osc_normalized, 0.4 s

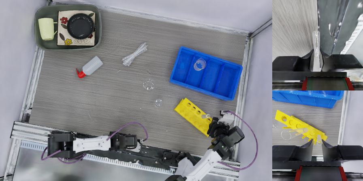R 213 -419 127, 60 1 -80, -1 -100 -2, 31. L 55 50 25, -1 -16 -99, -100 4 1, 20. Camera 147 -22 1526, 12 1 -99, 18 -98 1

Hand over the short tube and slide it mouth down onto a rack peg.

[-0.084, 0.058, 0.324, 0.057, -0.007, -0.085, 0.29, 0.401, -0.109, 0.326, -0.433, -0.004, 0.059, 1.00]
